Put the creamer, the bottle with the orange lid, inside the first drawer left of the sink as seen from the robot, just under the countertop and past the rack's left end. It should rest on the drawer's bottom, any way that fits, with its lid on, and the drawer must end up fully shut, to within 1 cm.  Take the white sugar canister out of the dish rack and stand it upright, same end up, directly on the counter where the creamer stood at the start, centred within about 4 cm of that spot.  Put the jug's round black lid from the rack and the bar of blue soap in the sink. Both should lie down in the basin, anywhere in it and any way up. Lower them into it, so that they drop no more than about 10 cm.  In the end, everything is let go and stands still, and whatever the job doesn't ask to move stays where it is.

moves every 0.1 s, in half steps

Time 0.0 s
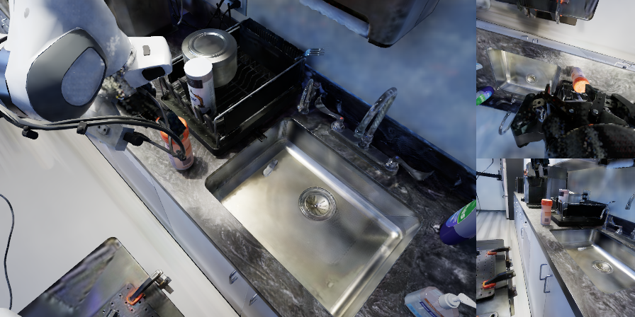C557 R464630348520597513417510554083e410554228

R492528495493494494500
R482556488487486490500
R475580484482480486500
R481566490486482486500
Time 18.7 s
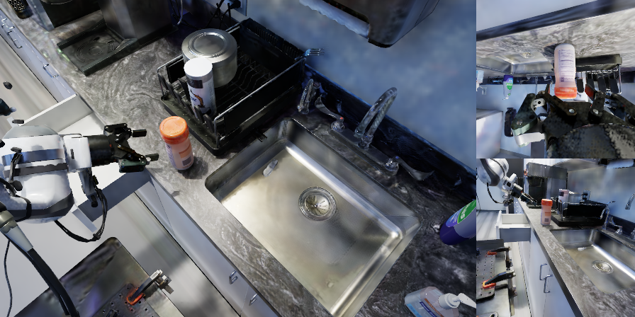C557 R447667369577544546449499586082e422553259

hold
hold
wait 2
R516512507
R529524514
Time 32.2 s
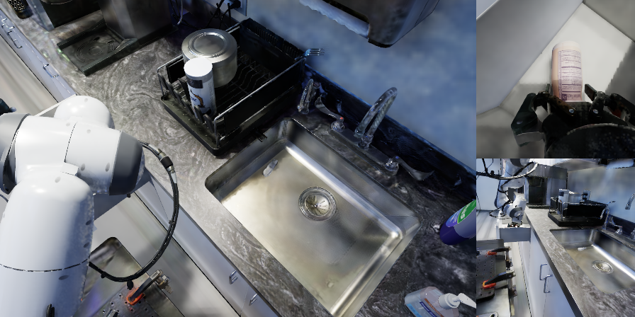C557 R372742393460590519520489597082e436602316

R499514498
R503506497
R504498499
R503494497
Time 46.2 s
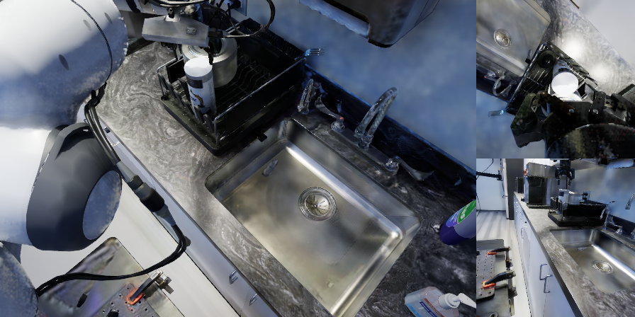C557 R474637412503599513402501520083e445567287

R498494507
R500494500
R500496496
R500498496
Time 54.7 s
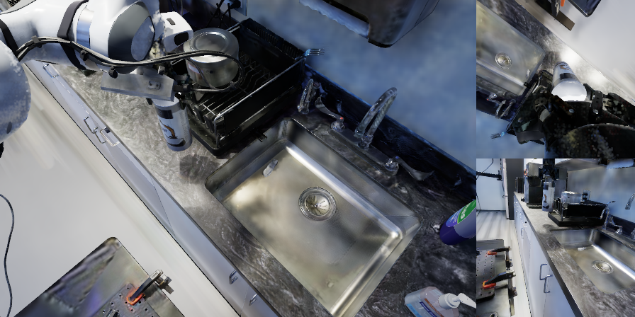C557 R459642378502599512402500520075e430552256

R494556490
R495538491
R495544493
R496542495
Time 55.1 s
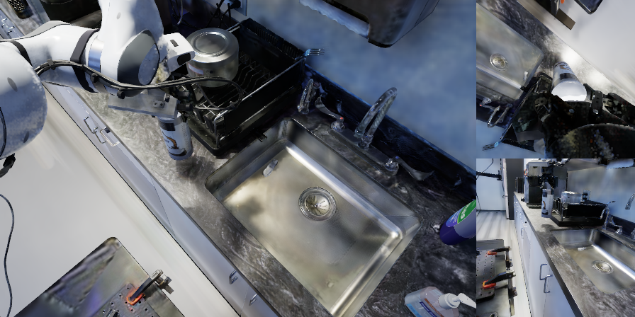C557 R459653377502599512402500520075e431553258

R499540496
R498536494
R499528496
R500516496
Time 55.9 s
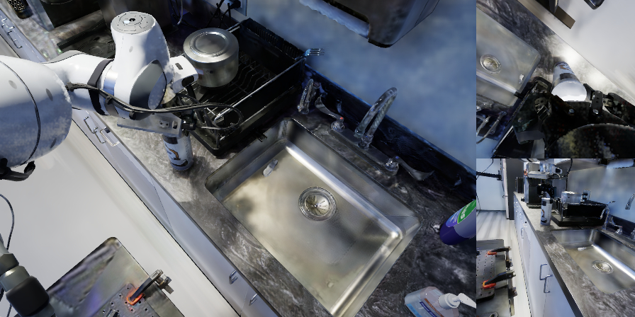C557 R458665377501599513402498520075e433554262

R503492497
R503498497
R502504495
R502504495
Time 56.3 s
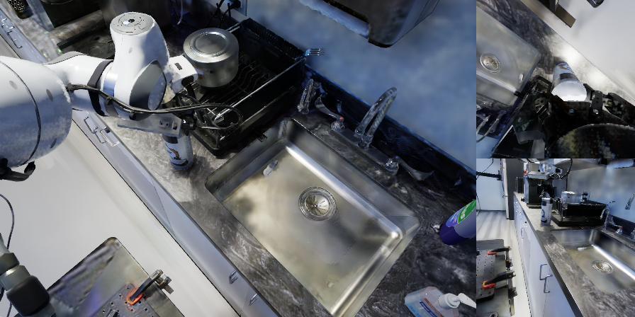C557 R458665377501599513402498519075e433554262

R502504493
R502504493500500496514
R503504490499500496508
R503504490499500498508
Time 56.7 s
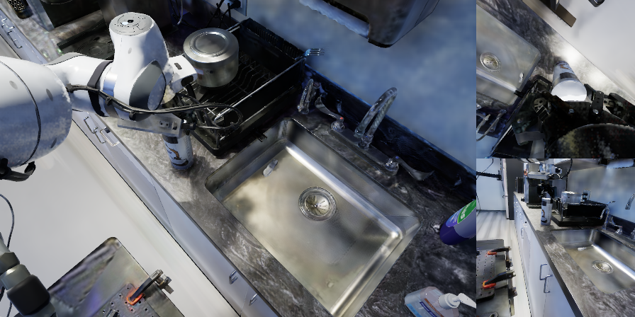C557 R458666377502599514402499519080e433554262

R503502490499502498505
R501500491
R500498494
R498496494
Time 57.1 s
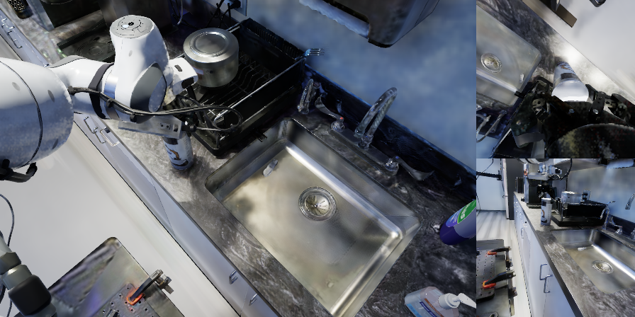C557 R459666377502599513402500519083e433554262

R499494496
R499494496
R500494496
R500496496
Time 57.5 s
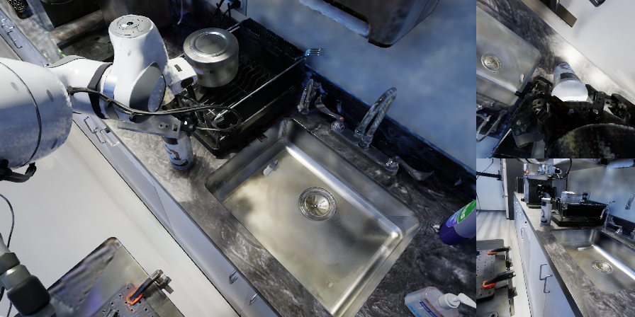C557 R459666377502599514402500520083e433554262

R500496496
R499498496
hold
hold
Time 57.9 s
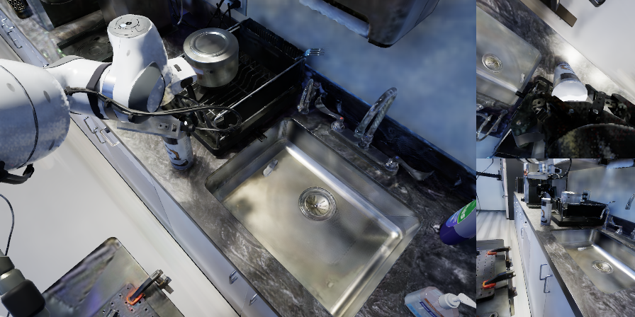C557 R459666376503599514402500520083e433553261

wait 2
R501454502
R504406505500498500500
R524404527497492497500
R541420551496488495500
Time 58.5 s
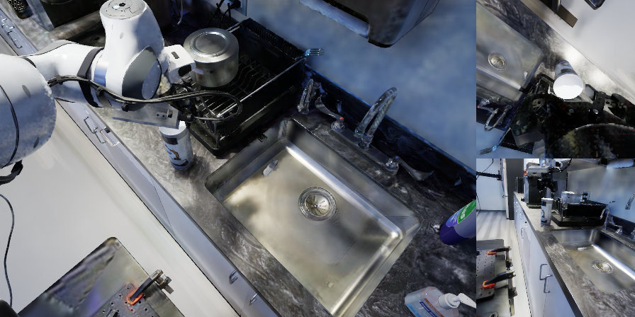C557 R460656377504599514402502519083e432553259

R557452568493482494500
R547486561492484497500
R552506572491482499500
R557516581490480497500
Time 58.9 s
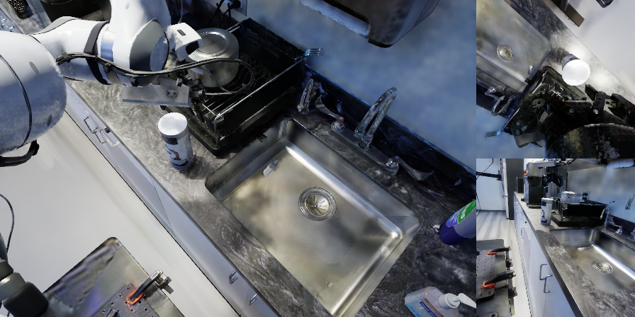C557 R467650384508599512401506513083e434554263

R565514591490478495500
R555514580492482497500
R558514583492482497500
R561514586492480497500
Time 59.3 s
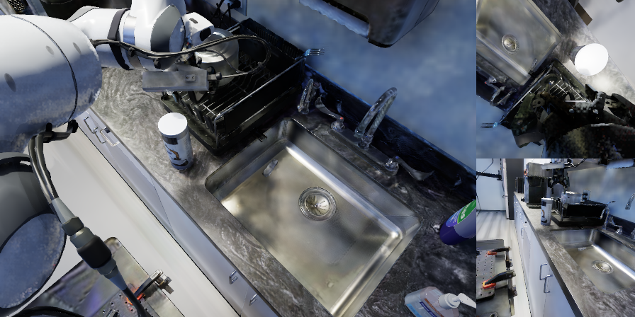C557 R474651393511599510401510505083e440558273

R570512591490480495500
R556512579492482497500
R556528579492482497500
R555542580492482497500
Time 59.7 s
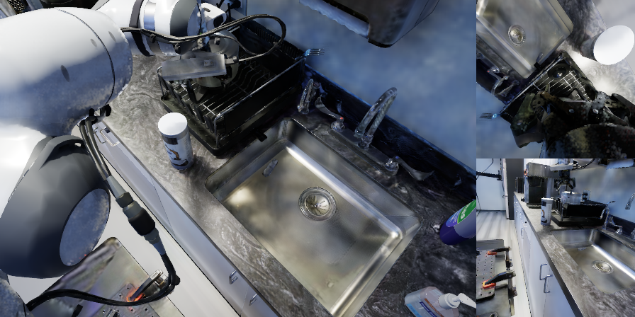C557 R482652401513599509401513498083e445564282

R560552584490480495500
R546544570492484497500
R533564556493488498500
R518582540495490498500
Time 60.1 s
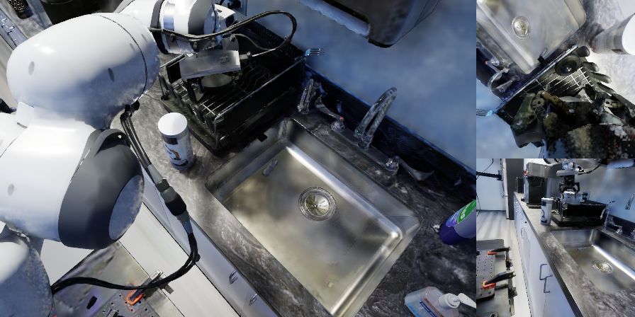C557 R489659408514599507401515493083e450571290

R510596531495492498500
R506580528497492499500
R506580526499494498500
R506574521
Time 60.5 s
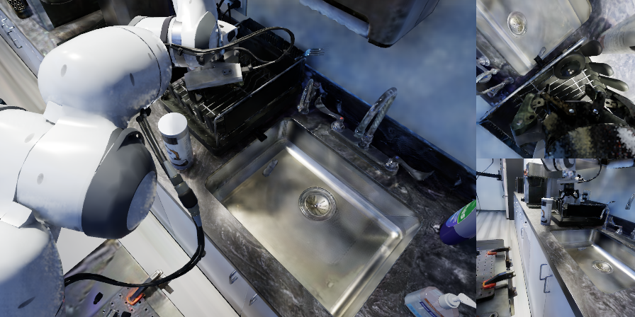C557 R489670410514599505401514491083e452575294

R505570519
R504558516
R501554514
R501548513
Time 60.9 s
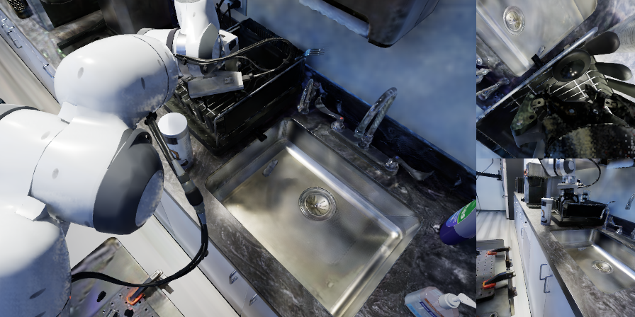C557 R489677410514599505402514490083e453578296

R502544510
R502542510
R502540510
R502538510
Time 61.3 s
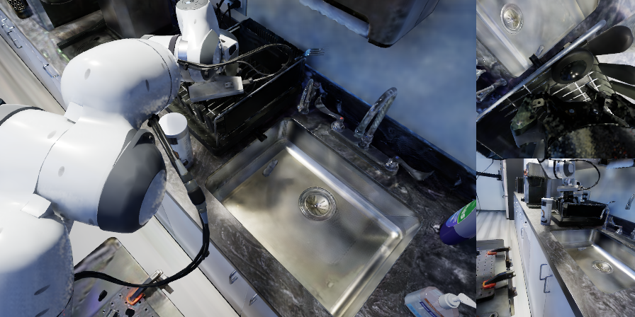C557 R489680411514599505402514489083e453579297

R502538510
R501538508
R501534508
R501528508
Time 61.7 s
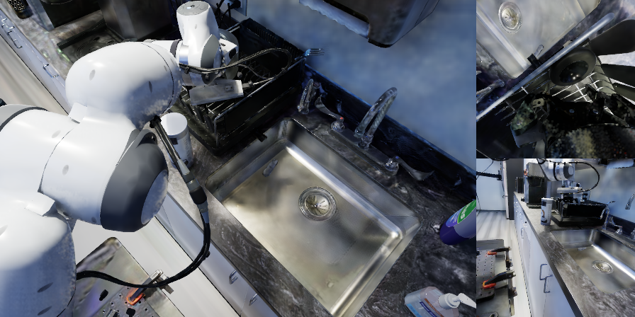C557 R489683411514599505402514489083e453580297

R502522510
R502518510
R502518510
R501516508
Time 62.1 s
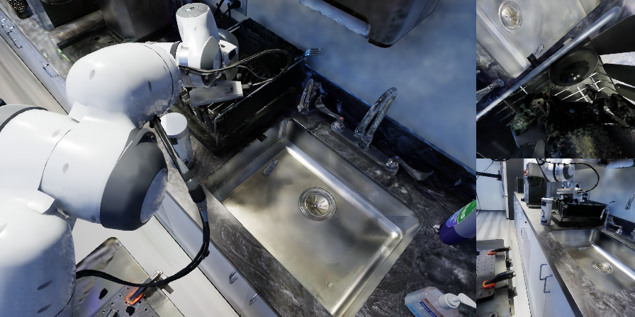C557 R489684411515599506402515489083e453580298

R500512506
R502506506
R503500503
R503496503
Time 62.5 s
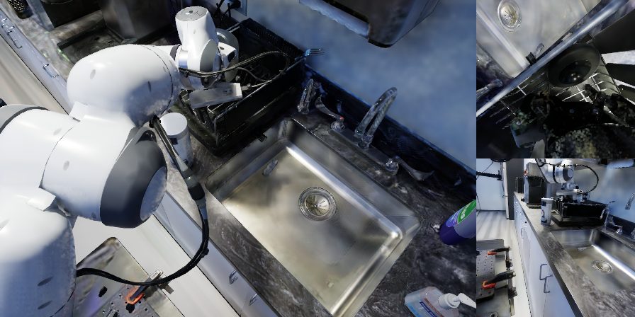C557 R489686411515599506402516489083e453581299

R501496504
R501496504
hold
hold
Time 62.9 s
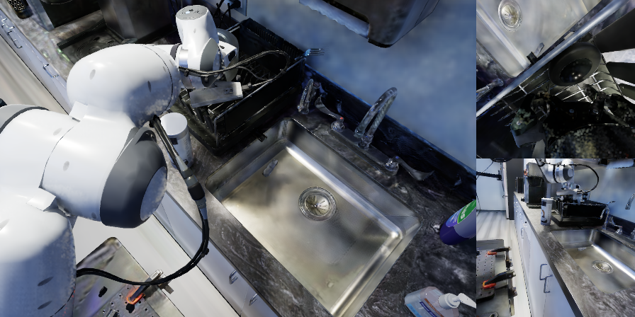C557 R490685412515599506402516489083e453581299

hold
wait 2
R499502486491500499500
R497502475485500499500
R497502475485500499500
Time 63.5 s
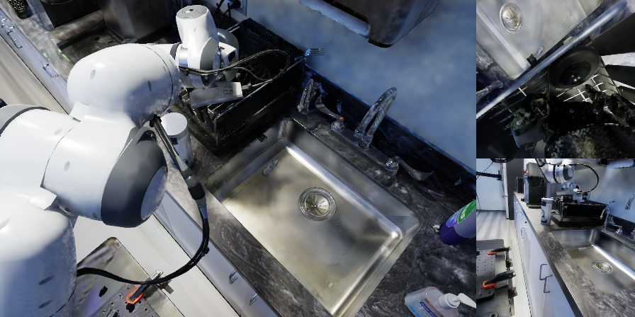C557 R490686410515599502402515489083e453581299

R498500477487500499500
R500500478487500499500
R502498478487500499500
R502498484490500497500
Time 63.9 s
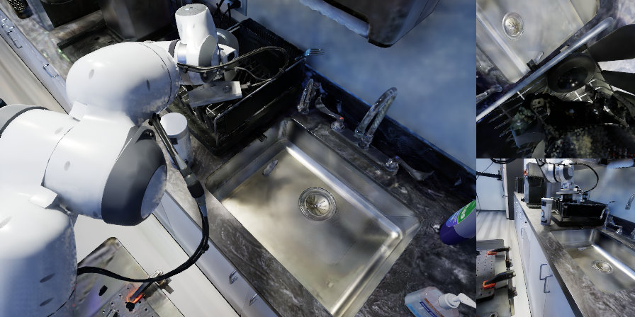C557 R489686407516599497402515488083e452582299

R504498483490500497500
R503498480490500497500
R503498480491500499500
R502498484493500498500
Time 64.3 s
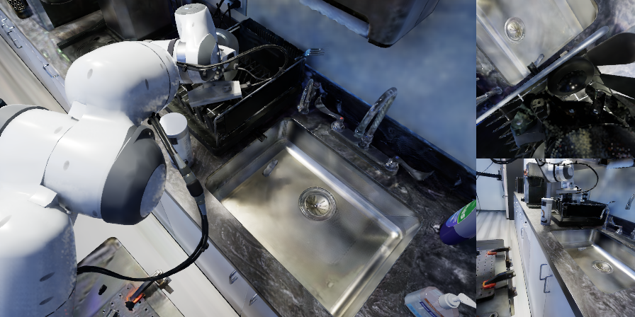C557 R489686405516598494402515488083e452582300

R504498488
R504498488
R504498488
R504498488496500500487
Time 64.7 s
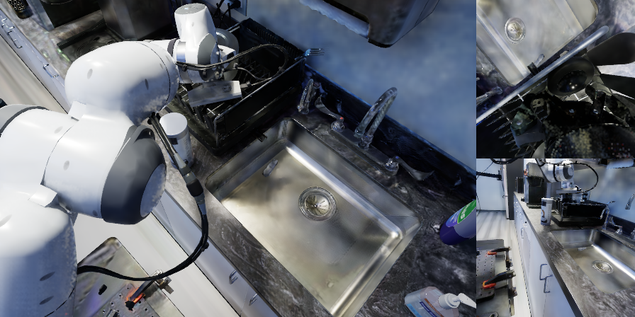C557 R489686405516598493402516487083e452582300

R504498488496500500487
R504498488496500500488
R504498488
R504498488
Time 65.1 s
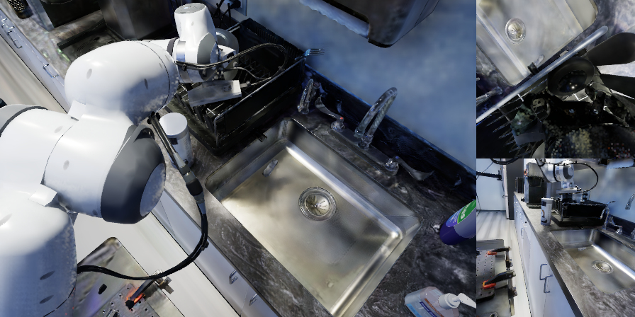C557 R489686405517598493402516487082e452582300

R502498489
R502498489
R502498489
R502498489
R502498489
R502498489
R502498489
R502498489
R502498489
R502498489
R502498489
R502498489
R492492501507500508490
R481486516517498517490
R470478529527498526490
R460472541536498531490
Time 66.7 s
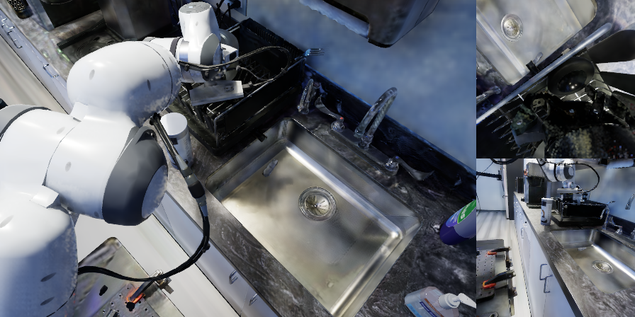C557 R489685407511599497401511488082e453582299

R457448538535498529490
R455428533532498526490
R462388519522498517490
R471356509517496511490
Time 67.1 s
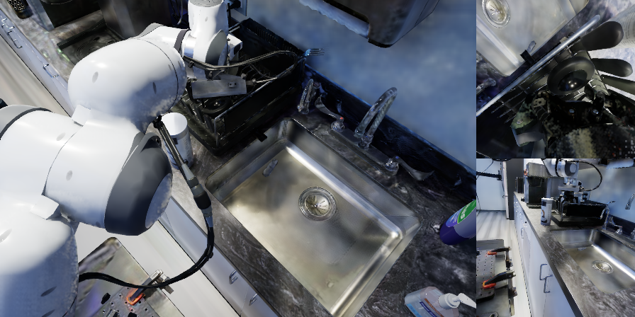C557 R486676412501600509401502490080e454578295

R484338491511498506490
R494332479507500506490
R513374456505504507490
R528420440503506507490
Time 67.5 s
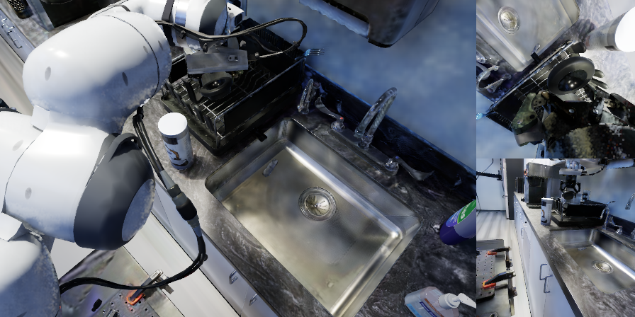C557 R488654409502599510400502492080e452572289

R538460427503508507490
R525488443503504507490
R523500437502504506490
R523502433501506504490
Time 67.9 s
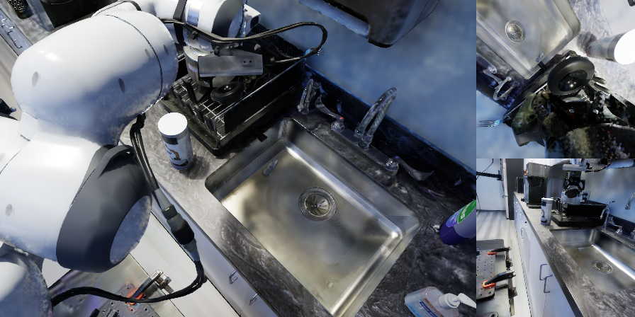C557 R495652400500600508400501496080e453568284

R530502422503508503490
R522496436505506502490
R526498434505506502490
R530504433507508502490
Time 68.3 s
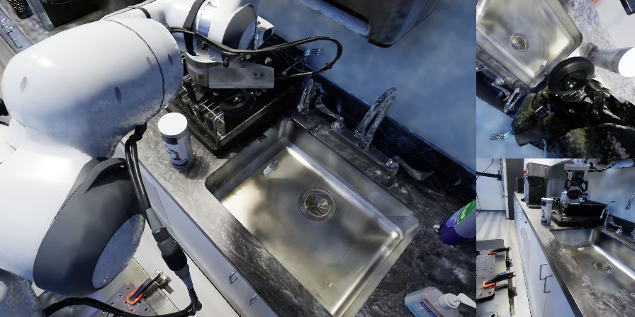C557 R502653390500600505400500501080e453566280

R536510426507508502490
R526508440507506502490
R525516443507506502490
R525526443509508501490
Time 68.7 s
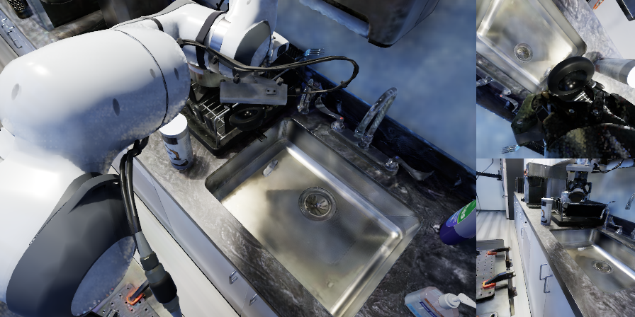C557 R508656381500600503400500506080e453563276

R529534437509510501490
R521528449509506501490
R520536452506506500490
R519544456508506499490
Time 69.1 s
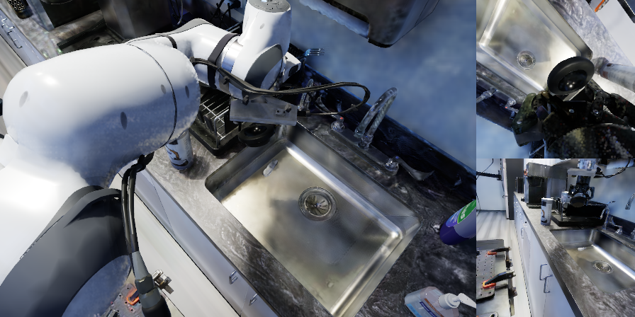C557 R514662373499600502401499511080e454563273

R521556453508508499490
R516546464508506499490
R513554467508506499490
R513562473508506499490
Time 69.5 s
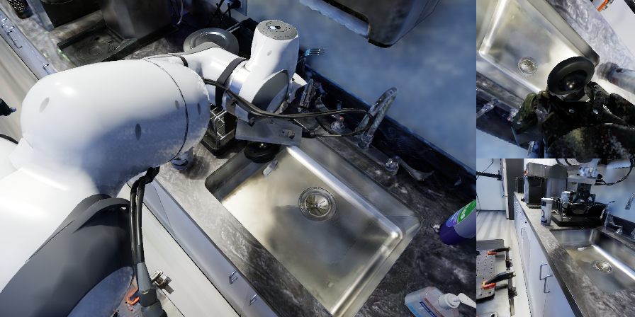C557 R518670366500600501401499515080e455563273

R513574473506506500490
R511562483506504500490
R514570486508504499490
R516574487507506497490
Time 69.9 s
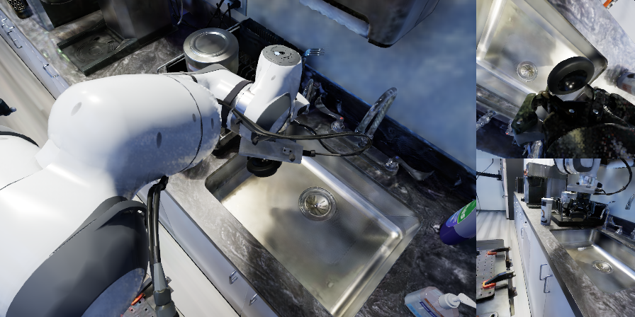C557 R520680362499600501402499517080e458564274

R519584482507506497490
R514568486506504498490
R516570485506506498490
R518572486505506496490
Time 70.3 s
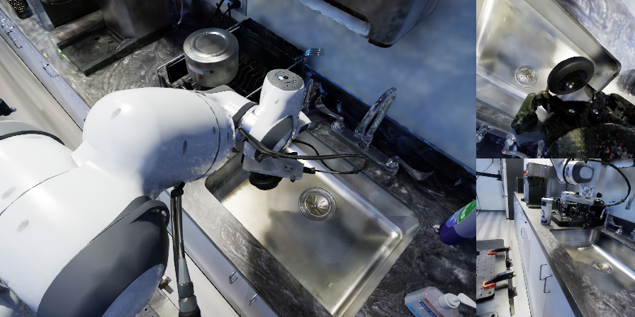C557 R522692358498600500402498520080e461567276

R519582484505508496490
R516566487507506495490
R516570487507508495490
R518574486507508495490
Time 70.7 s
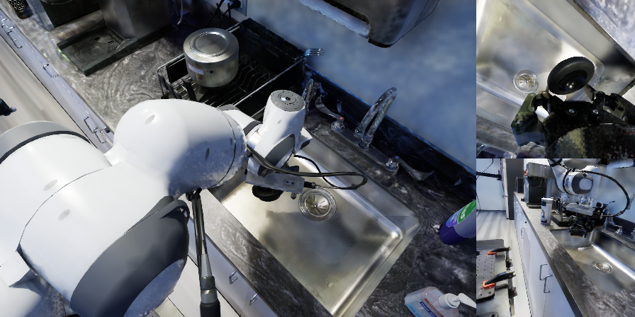C557 R524703355498600499402499522080e465571279

R519582482505508496490
R515566488505508496490
R515570488506508498490
R517572489506508498490
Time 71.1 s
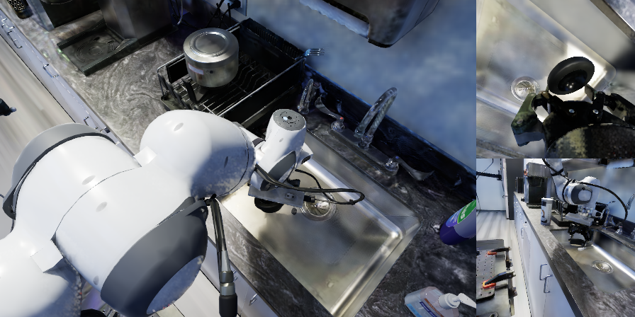C557 R526714351498600498403499525080e469576281

R521576488507508495490
R521564492507508495490
R518558495507508495490
R514550499507508497490
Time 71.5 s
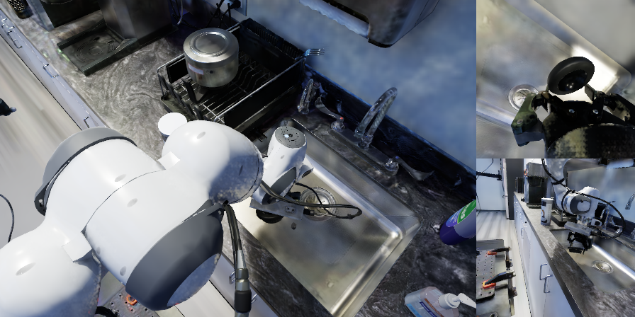C557 R528725347498600497404499527080e473580284

R516542502507506497490
R517536504507506495490
R517530506507506495490
R514524509507506495490
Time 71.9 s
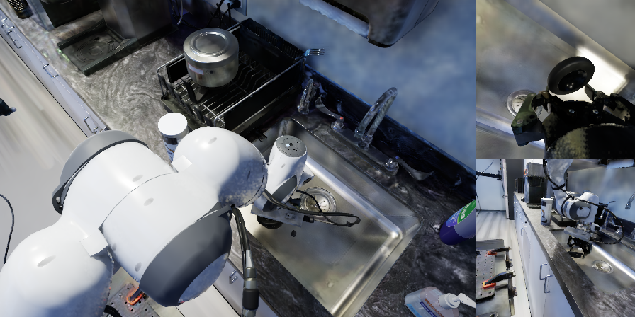C557 R529730346498600497404499529080e475584285

R513520510507504497490
R513518510507504497490
R513518510507504497490
R513518510507504495490
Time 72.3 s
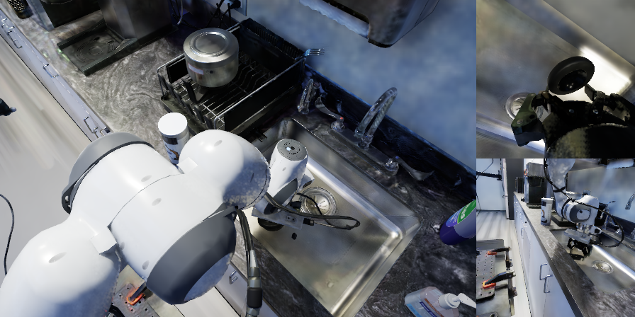C557 R530733345498600497405499530080e476585286

R513514510507504495490
R510508513507504495490
R508504514507504497490
R508500516509504496514
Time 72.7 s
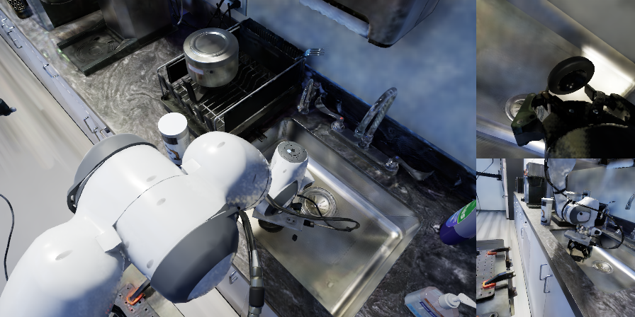C557 R531735344498600496405499530080e477587286

R508498514509504496500
R506498515507504497500
R502500510506502498500
R498502507
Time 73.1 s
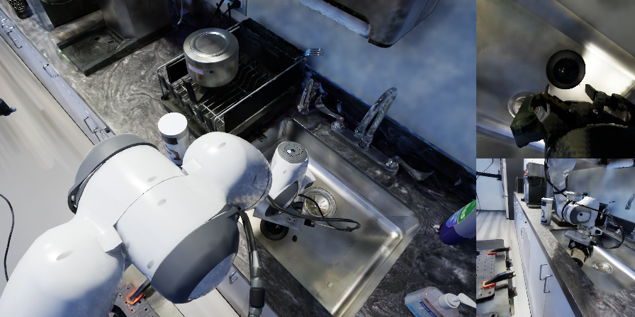C557 R532734346500600499405500531083e477587286

R496502506
R494502502
R496500500
R497500497
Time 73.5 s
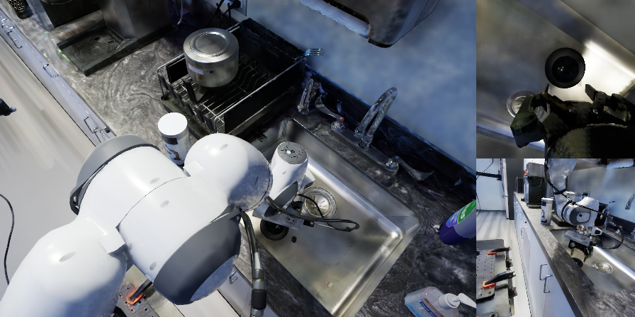C557 R532735347500600500405500531083e478587286

R497498497
R497498497
R497498497
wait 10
R507460469501516504500
R513422439503532507500
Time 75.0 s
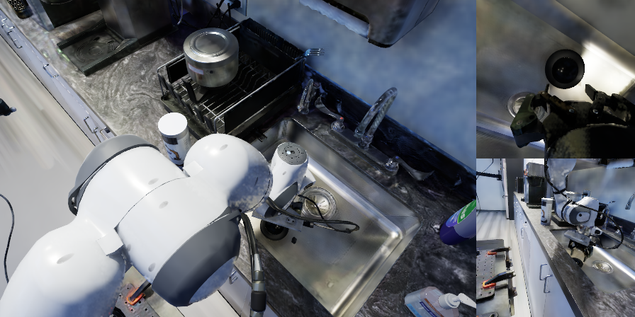C557 R532733345500600500406500534083e477585284

R519392411504546511500
R516374393506552515500
R514378381505552518500
R512388377504552520500
